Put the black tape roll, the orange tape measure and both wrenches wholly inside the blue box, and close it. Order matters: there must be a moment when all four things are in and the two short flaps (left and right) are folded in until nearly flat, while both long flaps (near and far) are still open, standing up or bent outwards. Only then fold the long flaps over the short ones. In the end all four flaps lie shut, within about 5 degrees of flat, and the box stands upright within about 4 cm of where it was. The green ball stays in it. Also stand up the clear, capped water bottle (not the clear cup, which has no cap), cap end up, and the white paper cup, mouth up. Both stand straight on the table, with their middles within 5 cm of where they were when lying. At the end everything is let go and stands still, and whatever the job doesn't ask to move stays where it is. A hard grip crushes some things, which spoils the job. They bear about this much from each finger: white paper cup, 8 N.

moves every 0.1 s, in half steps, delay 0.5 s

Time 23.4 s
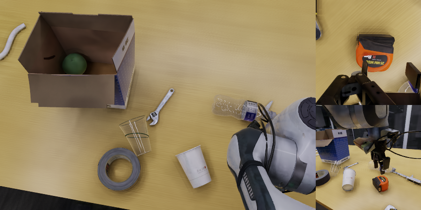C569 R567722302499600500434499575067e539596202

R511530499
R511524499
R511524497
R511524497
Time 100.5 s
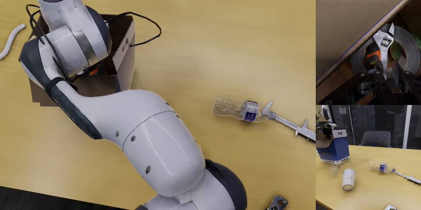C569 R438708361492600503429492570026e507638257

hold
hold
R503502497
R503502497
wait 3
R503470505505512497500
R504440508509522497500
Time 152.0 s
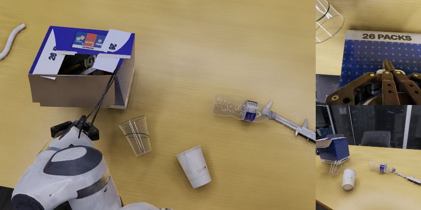C569 R442710321508572569400504507000e517602217

R457476537505498506500
R456472532506498506500
R459468531506498506500
R459468531506498506500
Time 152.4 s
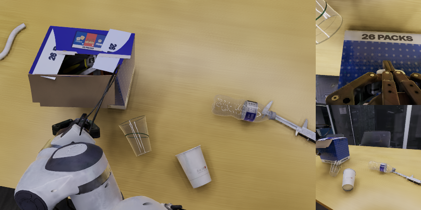C569 R442712323507571570400503507001e516603219

R459468529504498508500
R463472526505498506500
R469478520
R480488510
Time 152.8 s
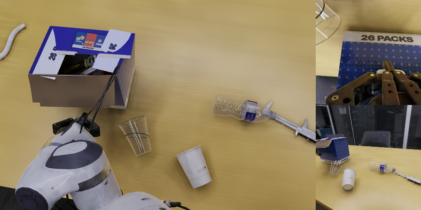C569 R442713324508572569400504507001e516604221

R490494505
hold
R506498500
R508498500
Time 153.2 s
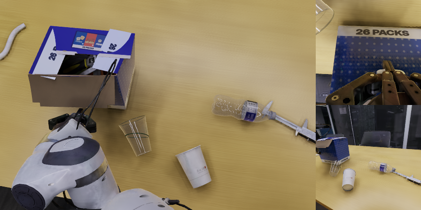C569 R439711327506571571400502507001e515604221

R509498499
R507498498
R505498497
R504498495
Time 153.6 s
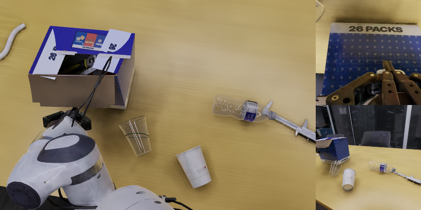C569 R436710328504570571400500506001e515605223

R504498495
R505498497
R505498497
R505498497
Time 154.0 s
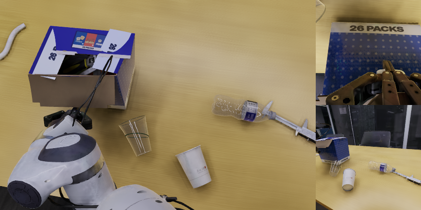C569 R436709329504570571400500506001e515605223

R505478491
R505456485
R503438476
R506430468
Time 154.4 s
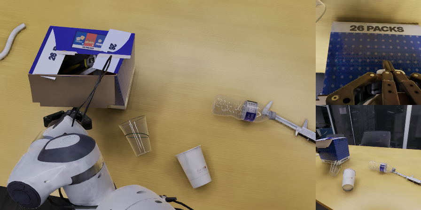C569 R436709328505570571400501506001e515605223

R506426466
R507422471
R508422482
R508424488
R509426499
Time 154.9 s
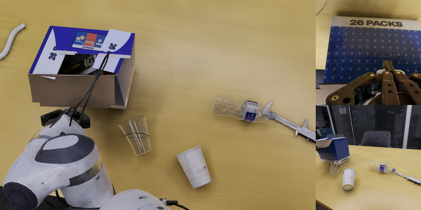C569 R436704328504569572400501505001e516604220

R505424510495502503500
R503418530491502503500
R498414546489502503500
R496424566482502503500
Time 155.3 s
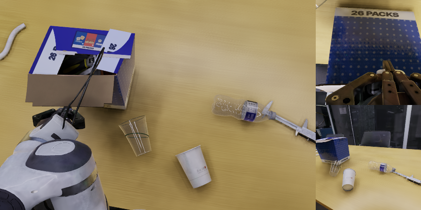C569 R435693325504569572400501505001e519601214

R492438579476502503500
R489462568478500504500
R483486581473500506500
R480504590468500507500
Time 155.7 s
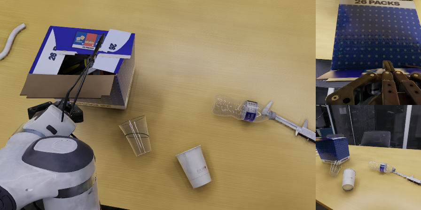C569 R437683325505570572400501505001e521599209

R479510579473500506500
R479520588471500506500
R479532588467500506500
R477530574470500507500
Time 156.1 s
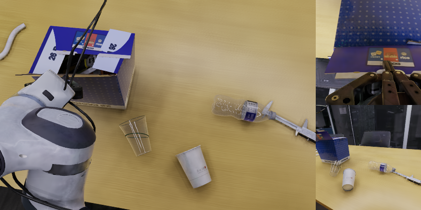C569 R439671335506576565400502506001e521600212

R476540570477500507500
R476544557483500507500
R477546547486500506500
R480542538488500505500
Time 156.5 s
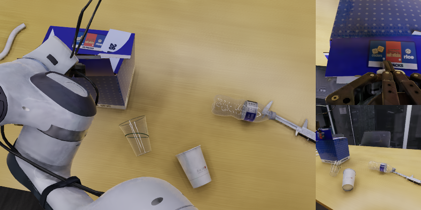C569 R440671345506583555400503506001e518604222

R481530528490500505500
R483526522492500506500
R484524516494502506500
R487524515494502505500
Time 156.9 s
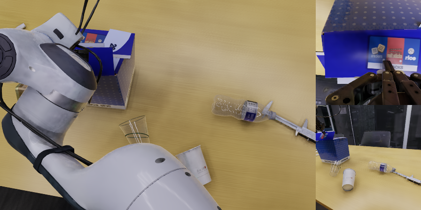C569 R439676353505588547400503506001e515609231

R488526513496502505500
R488526513496502505500
R489528515496502505500
R489522515498502506500
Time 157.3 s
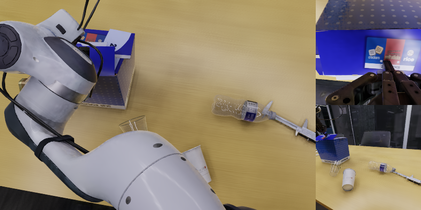C569 R439680357505589545400503506001e514613236

R489516515498502506500
R487512515500500506500
R487508515500500506500
R487508515500500506500
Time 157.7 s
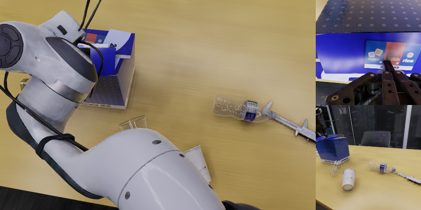C569 R439683357505590544400503506001e514613237

R487508515500500506500
R488508513500502506500
R491506510
R494504506
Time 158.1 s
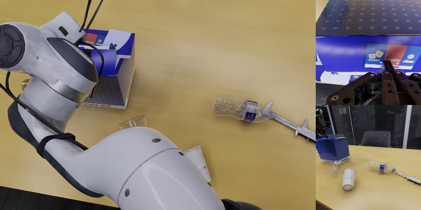C569 R439684357505590543400503506001e513614237

R495500503
R496498499
R497498497
R499498496
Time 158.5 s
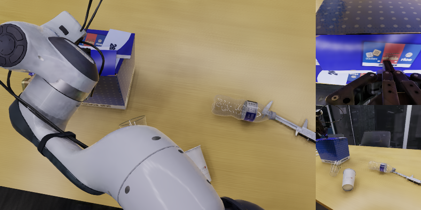C569 R438685358504590543400501506001e513615238

hold
R505500497
R505500497
R505500497
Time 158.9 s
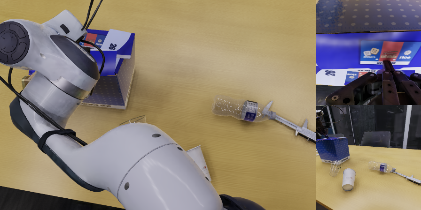C569 R437685359503590543400500506001e513615239

R503498497
R501498496
R508464488498498499540
R514430481496498499540
R536436459493494496540
R553454437489490495540
R564482422488488492540
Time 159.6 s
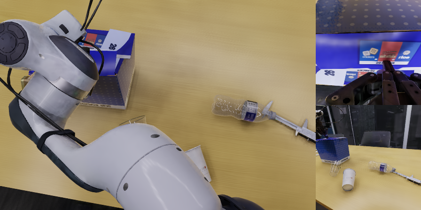C569 R437685359503590543400500506001e513615239

R576508413486486491540
R582522406484484491538
R582526406486484491529
R581528408488484492521
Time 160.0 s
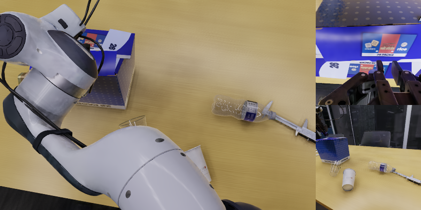C569 R438680358502590543400499506021e513614237

R581530410489484495513
R578530411489484495500
R579532414491484495500
R581532416491482495500
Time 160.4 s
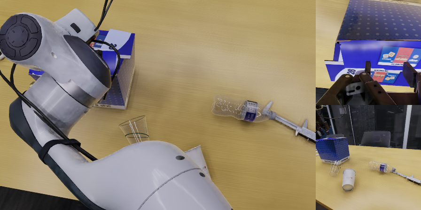C569 R447678348502593536400502501059e519607229

R580532420491482495500
R581532423491482495500
R582534425490484497500
R581534429492484498500
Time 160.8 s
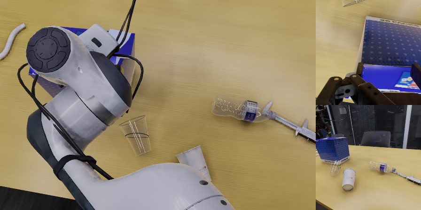C569 R457682338502596528400504495076e523602220

R584534432492484498500
R584536434493484496500
R583534436493484496500
R582536438492482498500
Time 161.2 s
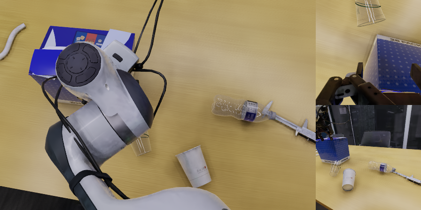C569 R468687328502598522401505489076e526599212

R584536440492482498500
R583536442494482498500
R584538445494484498500
R584540447492484498500
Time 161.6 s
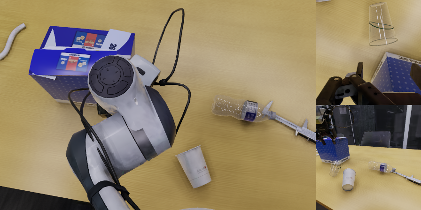C569 R479692319502599515402504483076e529597204

R583538449492484498500
R584540453492482498500
R583540455492482500500
R578538457494484500500
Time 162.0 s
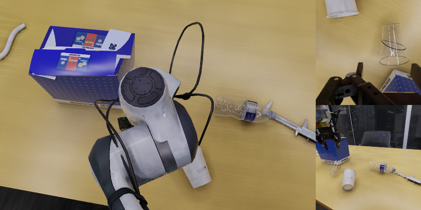C569 R489697313501600510403504477076e531596199

R558526468496488499500
R549522471498488499500
R541518475498488499500
R539516477498488499500
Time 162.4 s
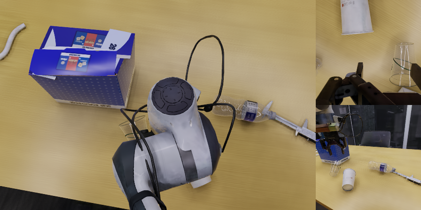C569 R501703306502600504404503471076e532596195

R538514480501490498500
R533512483501492498500
R528510486501492498500
R525508487501492498500
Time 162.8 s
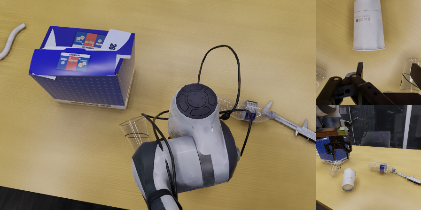C569 R510708301501600499406501466076e534595194

R524508489503492499500
R524506489503492499500
R524506489503492499500
R519504491503494499500
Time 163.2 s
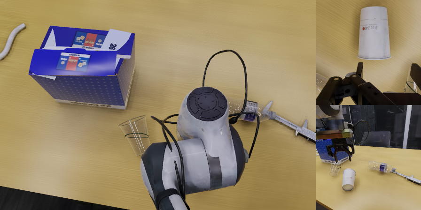C569 R515711299501600496407500463076e534595193

R515502492503494499500
R512500495503496499500
R510498495503496499500
R510498495503496499500
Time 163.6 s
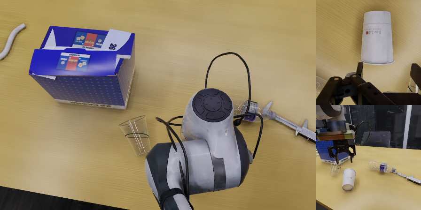C569 R518713298501600495408499462076e535595193

R508498494503496499500
R508498496
R503498497
hold
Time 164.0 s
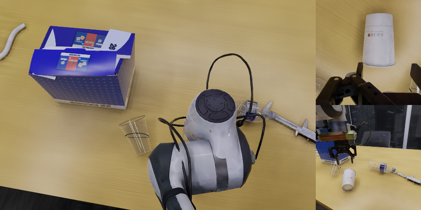C569 R519713297501600494408499462076e535595193

hold
hold
hold
hold
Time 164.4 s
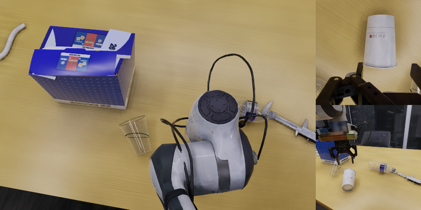C569 R520713297501600495408499461076e535595193

hold
hold
R510522482
R518544464
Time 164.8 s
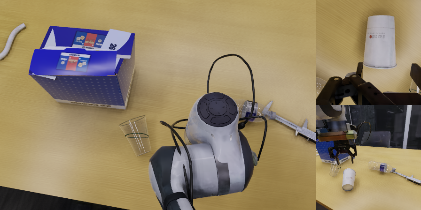C569 R520713296501600496408500460076e535595192

R519548458
R525556447
R526558443
R526552445
R522554457
R515552471
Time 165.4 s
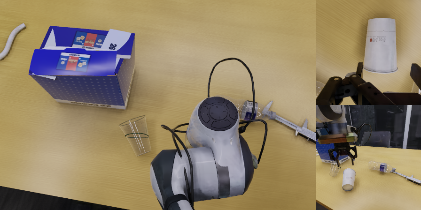C569 R520715295501600496408500460076e535595191

R512548483
R509538492
R506534500
R505532504
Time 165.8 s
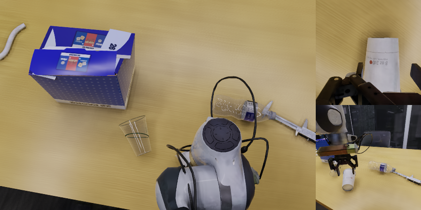C569 R524726287502600495408500460076e535595190

R505530506
R505530506
R505528506
R505526506
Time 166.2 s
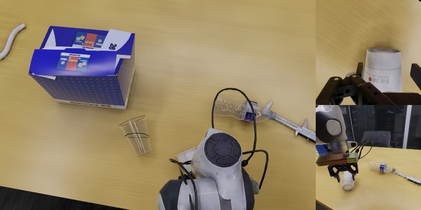C569 R525732283502600496408500460076e535595191

R506526506
R506522506
R507516504
R507512504
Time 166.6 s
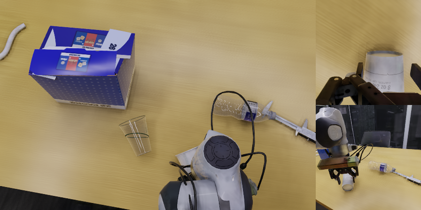C569 R525735283501600496408500460076e535595194

R507508504
R507506504
R507506504
R507504504
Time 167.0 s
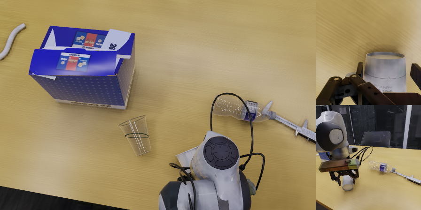C569 R525738283501600496408499461076e535596197

R505504506
R501502504
R496500505
R494498505
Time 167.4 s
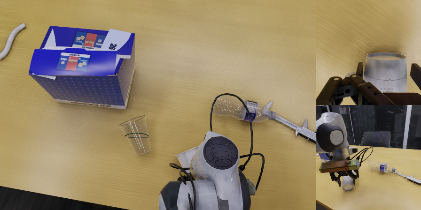C569 R525739283501600496408499461076e535596198

R494496505
R497498503
hold
hold
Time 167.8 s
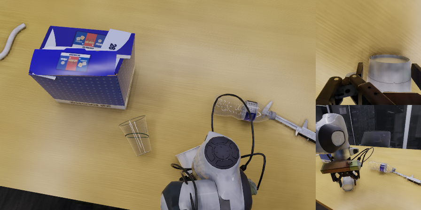C569 R526740283502600496408500460076e535596199

hold
hold
hold
R490498520
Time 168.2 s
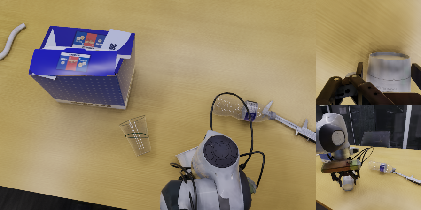C569 R526739284502600496409500460076e535596199

R481498542500502500500
R471500560
R466502569
R465506573
R463508572
R462508574
R462506574
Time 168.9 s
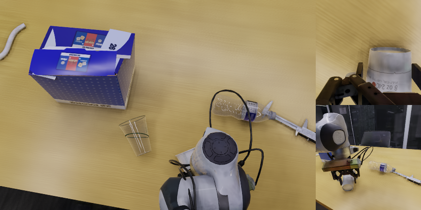C569 R525739287501600497409500460076e535596201

R464506568
R466506561
R470506549
R475506532
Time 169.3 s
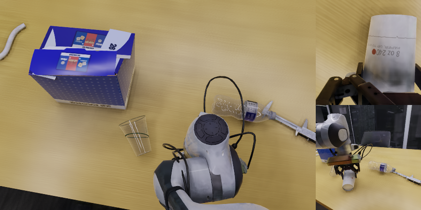C569 R520739298501600498408500460076e534598210

R478506524
R481506519
R482506517
R482506517
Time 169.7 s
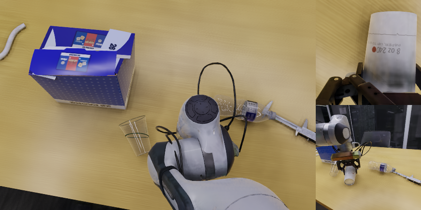C569 R517739308501600497408500460076e533600218

R480504517
R481504515
R481504515
R484504510
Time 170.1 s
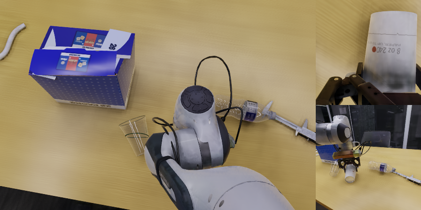C569 R515739313501600497408500460076e533602222

R486504504
R488504498
R489504496
R491504495
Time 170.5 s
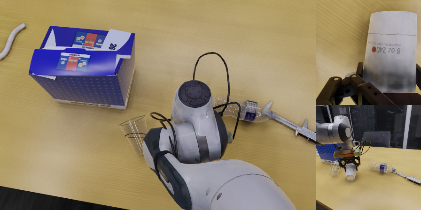C569 R513739316501600497408500460076e533603224

R495504496
R499502497
R503502499
hold
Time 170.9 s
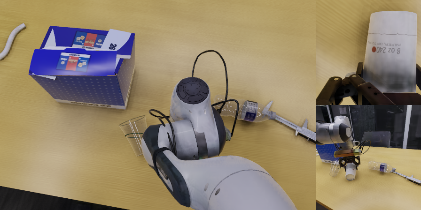C569 R513739317502600497408500460076e532603226

R504498501
R503496503
R501494503
R499494502
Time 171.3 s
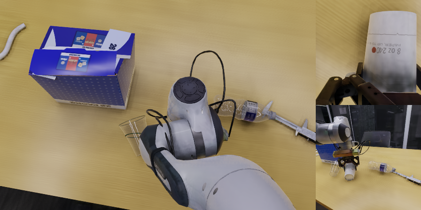C569 R511740317502600496408500460076e532604226

R500496500
hold
hold
hold
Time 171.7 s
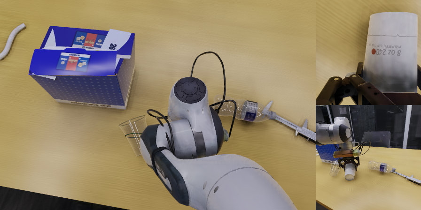C569 R512740317501600495408500461076e532604227

R501498498501500498513
R501498498501500498513
R501498498500500500510
hold
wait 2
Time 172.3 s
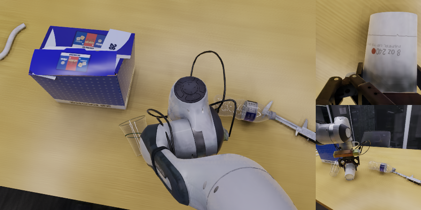C569 R511740317501600496408500461076e532604227

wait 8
R499464497498502499500
R499430497494502498500
R496398505487500494500
R491378516483500493500
R479406535474500490500
R471442554464500487500
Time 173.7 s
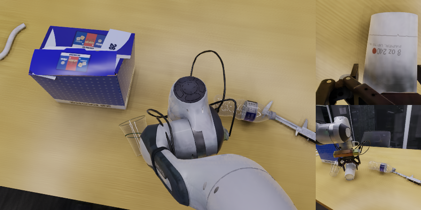C569 R512739317502600495408500460088e532603226

R466484567461500486500
R470516576463500484500
R477536579467500485500
R485540567476498488500
